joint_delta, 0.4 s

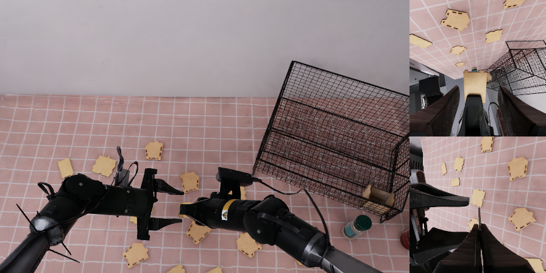R joints 46 87 -59 23 28 30, 245 31 175, 26 60 -76, 9 -80 -60, 2. L joints -13 85 -48 -67 57 -53, 254 67 173, 9 -80 -59, 97 -7 25, 50. Camera 18 8 939, 47 0 -88, 0 -100 1

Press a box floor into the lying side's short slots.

R543648337338733401498 L602359439529535479501
